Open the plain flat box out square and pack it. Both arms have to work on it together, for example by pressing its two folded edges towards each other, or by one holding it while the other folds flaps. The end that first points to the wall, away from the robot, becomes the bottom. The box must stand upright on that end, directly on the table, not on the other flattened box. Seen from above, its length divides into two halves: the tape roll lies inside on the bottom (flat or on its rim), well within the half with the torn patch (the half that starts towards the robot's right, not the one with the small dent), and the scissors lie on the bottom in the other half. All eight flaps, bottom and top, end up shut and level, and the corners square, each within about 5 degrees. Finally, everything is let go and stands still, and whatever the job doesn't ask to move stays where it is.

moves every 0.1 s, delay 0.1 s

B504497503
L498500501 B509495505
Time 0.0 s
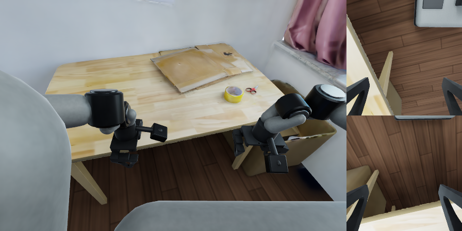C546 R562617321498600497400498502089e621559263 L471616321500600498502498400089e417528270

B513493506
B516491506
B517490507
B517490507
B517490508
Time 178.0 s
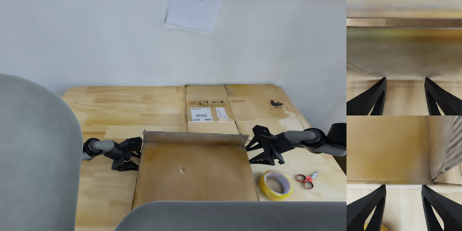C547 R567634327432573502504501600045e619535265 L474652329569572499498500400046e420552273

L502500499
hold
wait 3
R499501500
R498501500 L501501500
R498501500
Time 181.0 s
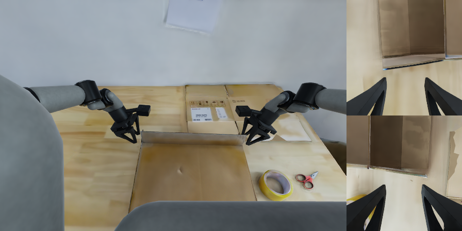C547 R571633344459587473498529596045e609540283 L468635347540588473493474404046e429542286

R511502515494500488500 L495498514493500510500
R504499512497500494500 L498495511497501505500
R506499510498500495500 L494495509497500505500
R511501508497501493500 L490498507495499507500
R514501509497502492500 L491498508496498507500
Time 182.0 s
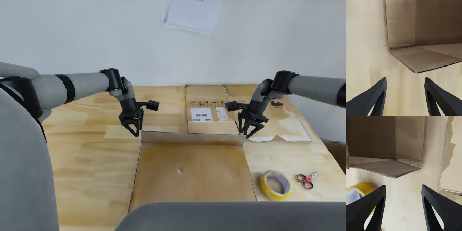C547 R572634351476589460500541591045e599542293 L470635353522589461495461408046e440543296

R510500504499502497500 L492498503498498502500
R510500503 L491498502
R512500502500502498500 L490498501
R512501501500502498500 L491499500
R511501501 L491499500
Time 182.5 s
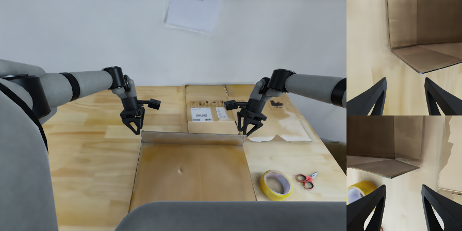C547 R572634352477589460501542591045e598543294 L470635354521589460495460409046e442544297

R509501501 L493499501
R505501500 L495499500
R503501500 L497500500
hold
hold
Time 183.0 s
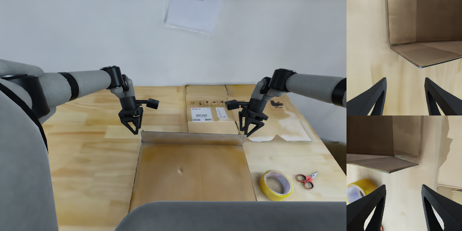C547 R573634352478589460503542591045e598543294 L468634354521589460497459409046e442543297

hold
hold
R489501499 L511501498
R478502497501500499500 L522502497500501501500
R472503496 L530502496
R468502496 L534502495501503499500
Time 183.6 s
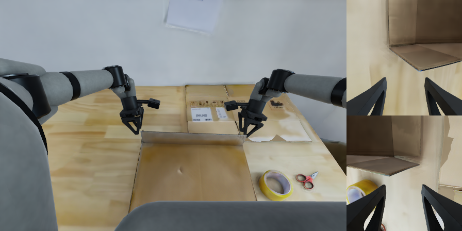C547 R569635351479589460504542591045e597543294 L473634354519589459499458409046e442543297

R472501496 L528503493
R475501493 L524504491
R479502490 L520505489
R482502489 L518505487
R485503488 L515504487
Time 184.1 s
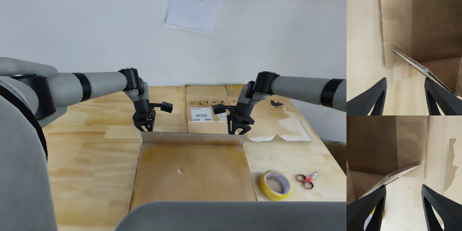C547 R559636348479589461504541591045e596543295 L483635349519589459497459409046e444544298

R487502489 L512504488
R492501492 L507503493
R495501494 L507503493
R495501494 L508503492
R493502493 L508503491
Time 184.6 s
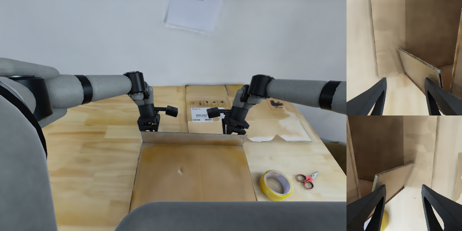C547 R555636344479590461503541591045e597543294 L486636346519589459497459409046e443544297

R494501494 L506503494
R496501495 L504503495
R497502494 L504503494
R497502493 L504504492
R497502492 L504504492
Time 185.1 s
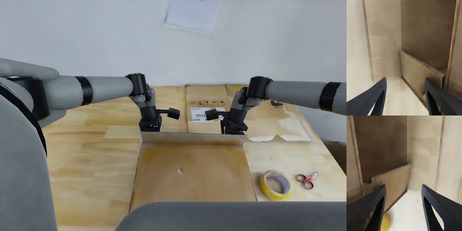C547 R553637342479590461503541591045e597543294 L488637344519589459497459409046e442543297

R497502494 L503503493
R498502496 L503503495
R498501497 L502503497
R498501497 L502503498
R498501497 L502502498
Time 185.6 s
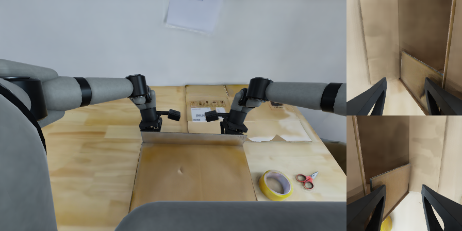C547 R553637341479590461503541591045e598543294 L488637343519589459497459409046e442543296

R499501498 L502502498
L502502498
L502501498
hold
hold
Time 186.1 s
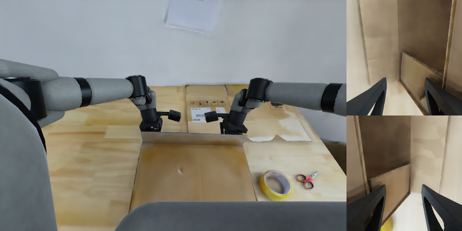C547 R553637341479589461503541591045e598542294 L488637342520589460496459409046e442543296

hold
hold
R499484513500499500500 L502484513
R499468526 L504468526
R498449526501499500500 L501450524
R494440519503499501500 L500440516
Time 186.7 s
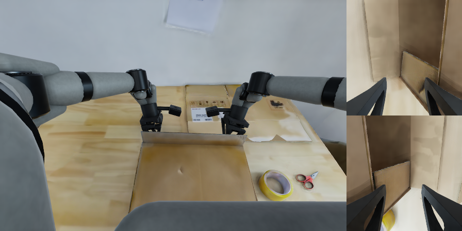C547 R553628346479589460504542591045e597539294 L489628348519589459497459409046e441539296

R491448504 L496447494503499498500
R492458498 L495456482505498496500
R494474493 L494473474508497496500
R492485490 L492487469509497496500
R492493489 L495493465508497495500
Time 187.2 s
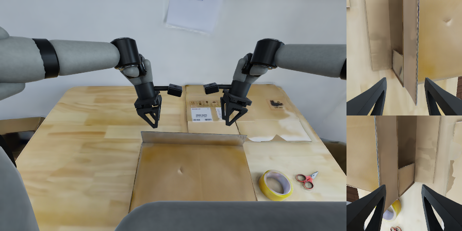C547 R547609344478589461501541591045e598528293 L490609338526591469495469405046e433525287

R496496494 L494495478505498497500
R495495494 L498499480506498496500
R493495491 L503502475510498494500
R492496489 L505505467508499493500
R493499490 L506513475508498494500
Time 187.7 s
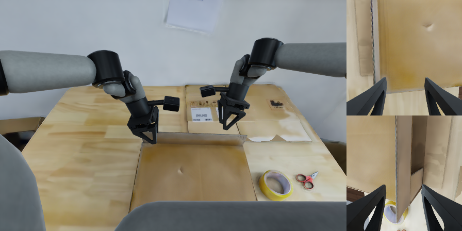C547 R543608338478589460501541591045e599527291 L490609324535592481496481402046e424522274

R494501491 L511521481509498493500
R493503489 L516526477508500492500
R496502493 L510518485504500495500
R496505493 L508517488505500495500
R495508492 L512522487508500494500
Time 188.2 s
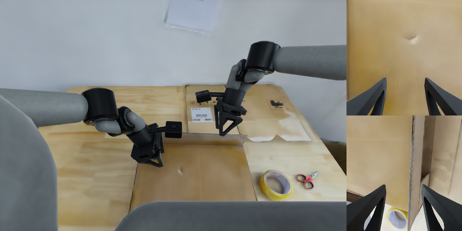C547 R541609334478590461502540592045e599527291 L496618316545589493498493400046e420525269

R493508492 L512522484507500494500
R494516497 L506519488502500497500
R496524503 L502513499
R496524510 L501509504
R498518518 L501507504
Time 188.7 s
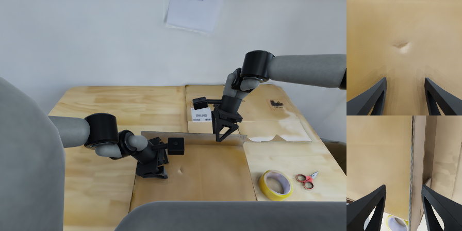C547 R539617333478589461504541591045e598530293 L499627310549587497498498400046e419529268

R498509525 L500504504
R498504528 L500502504
R498506528 L499502503
R498510526 L499502503
R498516522 L499502504
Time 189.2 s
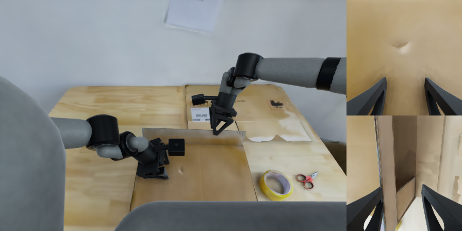C547 R539621345478590461504541591045e592536297 L499627310550587497498498400046e419530269

R498520519 L498502503
R498525512 L499502503
R498527507 L498502502
R498528499 L498502502
R498528494 L498502502
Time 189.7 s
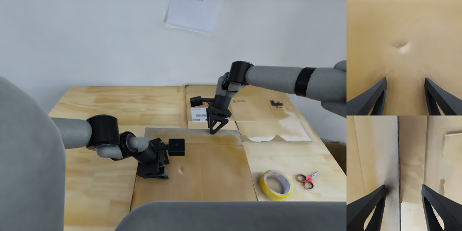C547 R539631351478589461503541591045e587543301 L499627310550587497498498400046e419530269

R498525489 L498502502
R498524484 L498502502
R499519480 L498502502
R498513477 L498502502
R502506488 L498502502
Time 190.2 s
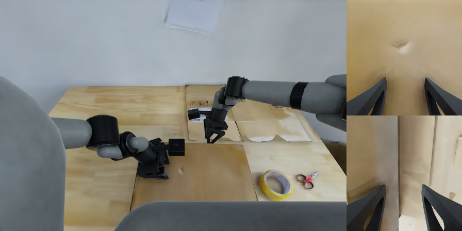C547 R538640344478590462502540592045e588547300 L499627310550587497498498400046e419530268

R503502499 L498502502
R507489511 L493498501501500499500
R511479518 L488495500501500498500
R510478519 L488494499
R509477515 L489493498500500498500
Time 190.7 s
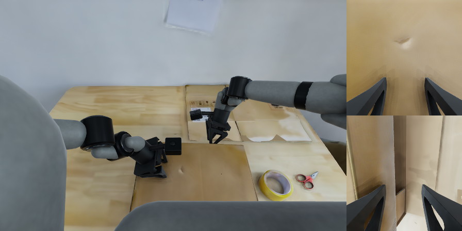C547 R540636346478589460502541591045e590545299 L496626310551586500499500400046e418528266

R510481506 L491492497499501497500
R510482503 L489492497
R506484502 L492493497500501499500
R503487501 L494494498
R503490501 L497495496
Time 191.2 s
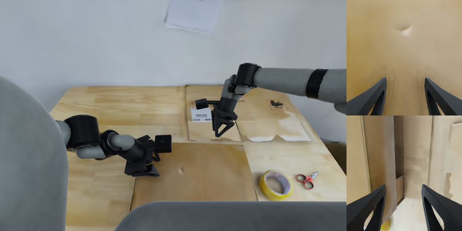C547 R544628348478590461503540592045e591540298 L492623310554584500500501400046e417525262

R503492501 L498495496499502498500
R503493501 L499496496
R502493501 L498497497
R502493501 L498497497
R501493501 L497497498
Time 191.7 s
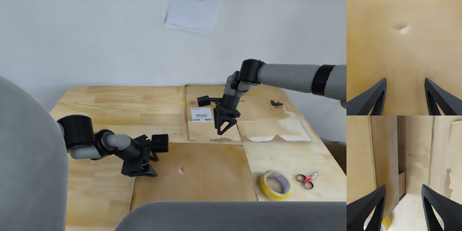C547 R545625348478590461503540591045e592538297 L491622310555583500499500400046e417524260

R501494501 L498497497
R501496501 L499498497
R500497501 L500499497
R500498500 L502499497
R500498500 L501499498
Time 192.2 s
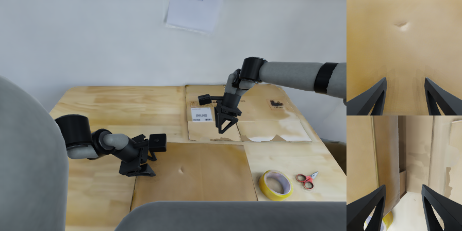C547 R546624348478590461503540591045e593537297 L490622310555583500499500400046e417523259

R500498501 L502499497
R500498501 L501499498
hold
hold
hold
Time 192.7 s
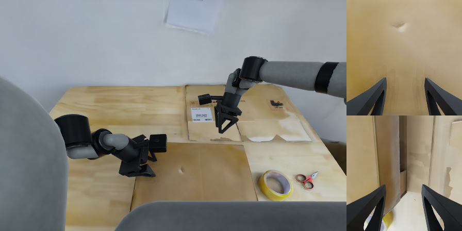C547 R546624348478590461502540591045e594537296 L490621309555583499498500400046e417523258

hold
R511498491503501504460 L488500496500500497460
R521497481505502508460 L475500492500500494460
R533498476506505508469 L463504490499498494468
R527502483503505504490 L471506492499498498488
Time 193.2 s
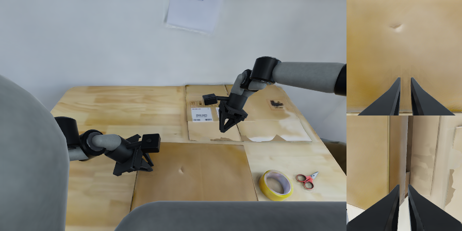C547 R551621343470589467500534594000e601534290 L484619307562579499497501400000e416521254

R522503480503504506500 L477505491499499497500
R518501476505503510500 L477504490499500494500
R524501470505503511500 L467507489499498494500
R525505482503505504500 L476506493499498498500
R518506479503504506500 L487506492499499497500
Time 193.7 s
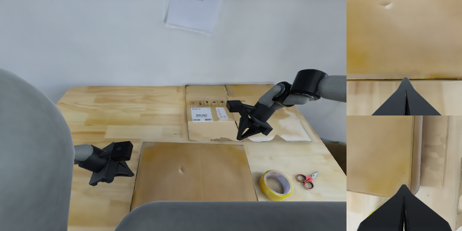C547 R564621333458587476503528596000e613528275 L472621302567574499498501400000e416519250

R507504471506502511500 L492507490499499494500
R511506465505502511500 L488511488499499494500
R521510464504505509500 L490513488499498495500
R516507466506504511500 L493512488500498494500
R511507465505503512500 L495512488500498494500
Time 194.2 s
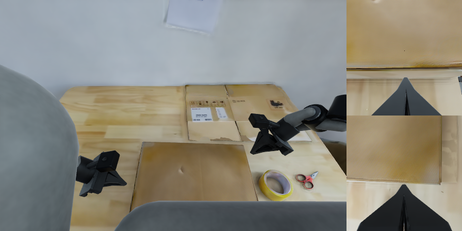C547 R568622319441579487499516599000e619524261 L469624296575566498496501400000e415522250

R511510464504503511500 L495514487499499494500
R511511464505503511500 L497514488500499494500
R511511465505503510500 L496514489500498494500
R510517465503503509500 L497515490500498495500
R506521466503502509500 L499517491500499495500
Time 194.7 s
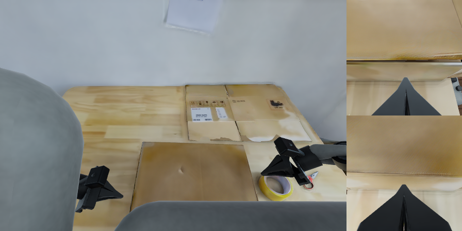C547 R571625303425566496500506600000e621524253 L468630289582558497497500400000e414528252

R503524465502501509500 L500517491500499494500
R500525465501501509500 L501517492500499494500
R498526467502501508500 L500518493500498495500
R494526467501501509500 L501518494500498496500
R496518476500500506500 L501512497
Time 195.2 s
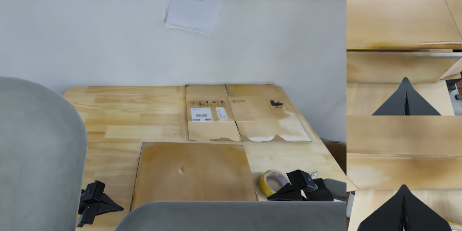C547 R572635288416554501502501600000e622532254 L468637283587550497497499400000e414536256

R493516481500500504500 L504511499501499498500
R491515485501500504500 L506511500501499497500
R490517484500500505500 L507513499501498497500
R493512488500500503500 L505509499
R492507495 L506506502
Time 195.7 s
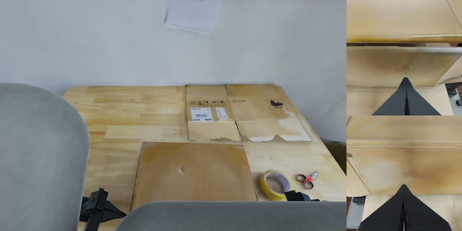C547 R569641280412548501501501600000e622540256 L472641281589546496496499400000e414542258

R490504499 L507504505
R489504498 L509503504
R490504499 L508502504
R493503498 L506501504
R494502498e502502496 L505501503
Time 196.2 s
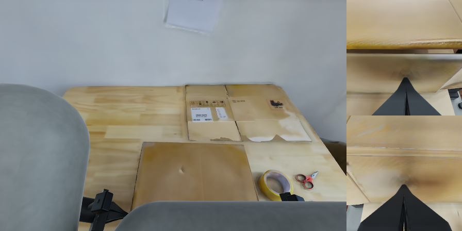C547 R566642281412548501502500600000e622541256 L474642281589546497497500400000e414543258

R493500498e502501495 L505499503
R491499496 L507498503
R489499494 L508497502
R489499495 L508497502
R489499496 L508498502
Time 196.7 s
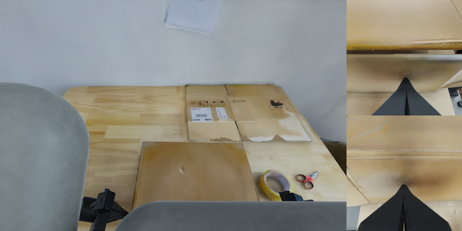C547 R566642282414551503503499600000e622540255 L475642282588548498498500400000e414542258

R489499496500499503500 L508498502
R489499496500499503500 L508499503
R489499496499499503500 L508499503
R489499496499498503500 L508498503
R489499496500499503500 L508498503
R489499496500499503500 L508499502
R489499496500499503500 L508499502
R489499496499499503500 L508498503
R489481499499499503500 L508480506
R489462503500499503500 L508462509
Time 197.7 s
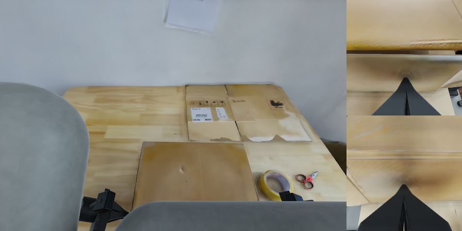C547 R566640281414551502503501600000e622537254 L474640282587549498498499400000e414539256

R490450508501498503500 L507450514501500497500
R490451515501499503500 L508450516501500497500
R490453514 L508452515
R490453513 L508453515
R489453515 L508453517
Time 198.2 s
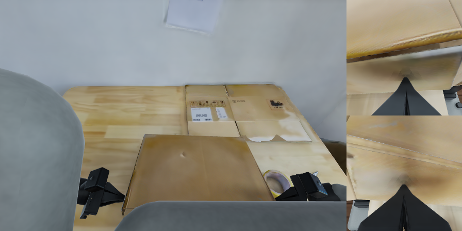C547 R566618287413550502503501600000e621521247 L474618288587549498498500400000e415523248

R489453517 L508453518
R489454519 L508454520
R490454520501498502500 L508453522
R489454521501498502500 L508453524
R489455522501498503500 L509454524
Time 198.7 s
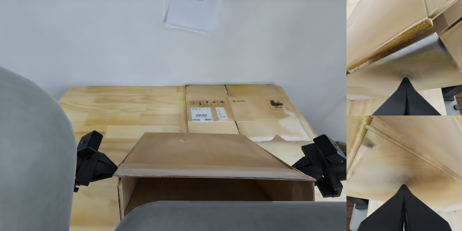C547 R566597296414550502504501600000e617509239 L474597297588548499499499400000e418512240

R489457523501498503500 L509456526
R490459523 L509457527
R489474514 L509472516
R489490503 L509488504
R489499496 L508497498
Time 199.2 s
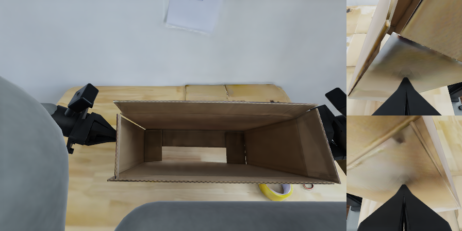C547 R566582306413550504503499600000e615504235 L475582307587549500499502400000e419508236

R489499497 L508498498
R489499497 L508498499
R489499497 L508498498
R489499497 L508498498
R490499497 L508498498
R489500500494499502500 L508498501494501498500
R489500502490499502500 L509499504490501498500
R488499504490498503500 L509498506490502498500
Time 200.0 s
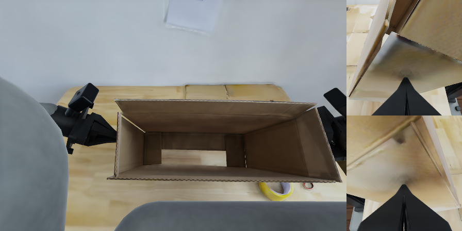C547 R566583306414550501505507600000e615504235 L475583307587549496500493400000e419508237

R488498502494497504500 L508496505495502497500
R489499501494497503500 L509497503495501497500
R489500501492498503500 L509497504493501497500
R489500503491498503500 L509497506492501498500
R489500503492498503500 L509497506492502498500
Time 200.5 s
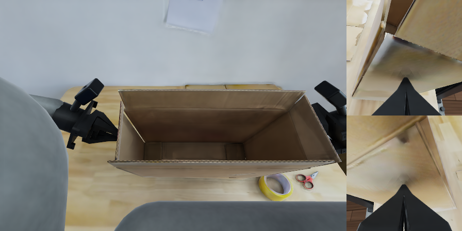C547 R566583308413549495505519598000e616506237 L475584309587548491500481402000e418509240

R489500500495498503500 L509497503495502497500
R489500498498498503500 L509496502499501497500
R489500498499498503500 L509496500500501497500
R489500498499498503500 L509496501500501497500
R489499498499498503500 L509496501500501497500
R489499498499498503500 L509496501500501497500
R489499498499498503500 L509496501500501497500
R489499497499498503500 L509496501500501497500
R490507499499498503500 L509504502500501497500
R490515500499498503500 L508512503500501497500
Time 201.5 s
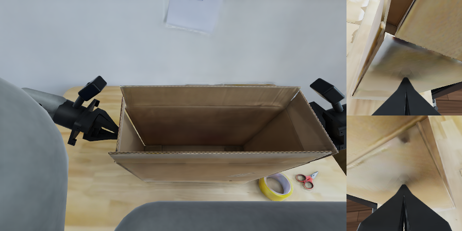C547 R566583309413549493505522597000e617507240 L475584310587547488499477403000e417511242

R490518502499498503500 L508515505
R490516503500498503500 L508514507
R489517504500498502500 L508516508
R488520504500497502500 L507520509
R489521505500497503500 L508522509
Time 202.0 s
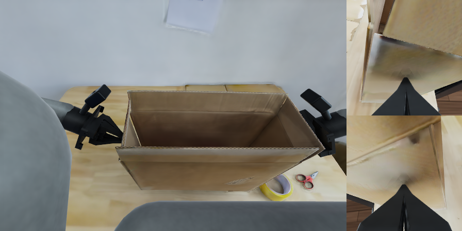C547 R566593311413549492505524597000e619512245 L475593312588546487499476403000e416515248

R489520506501498503500 L509520509
R489514504501498503500 L508513507
R489511501500498503500 L508510506
R489510501501498503500 L508509505
R489510500500498502500 L508509504
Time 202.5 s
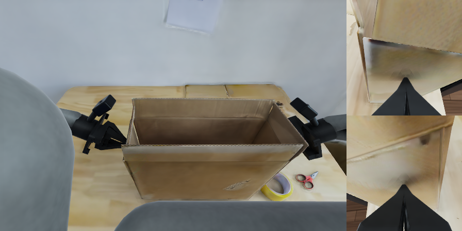C547 R567600313413549492504523597000e621518250 L475600314588546487498476403000e415520253

R488506499500498502500 L508506504
R489505499500498503500 L508504504
R489505499500498503500 L508503503
R489506499500498503500 L508504503
R488505499501498502500 L507505503
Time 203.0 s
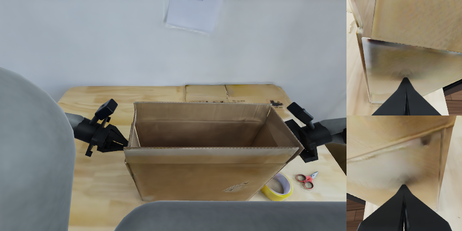C547 R567603314413549492504524597000e621520251 L475603314588546487498476403000e415522255

R488505498501498502500 L507505503
R488504498501498503500 L507506502
R488502498500498503500 L507505501
R488501498500498503500 L506504501
R487500498500498503500 L505504501
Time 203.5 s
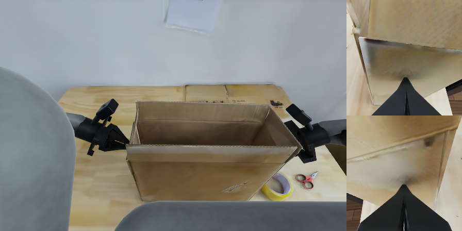C547 R567605314413549493505523597000e621521252 L476603316588546488498478403000e415523256

R487500498500498503500 L505504500
R487501498500498503500 L506504500
R487501497500498503500 L506504500
R487500497500497503500 L505504500
R487500497500497503500 L505504500
R487500498500498503500 L505504500
R495499498501498503500 L497502501501500499500
R502498499502498503500 L491501501
R503499499 L491501502
R506496500505500501500 L489498502505499500500
R511493500510500500500 L487493503511499500500
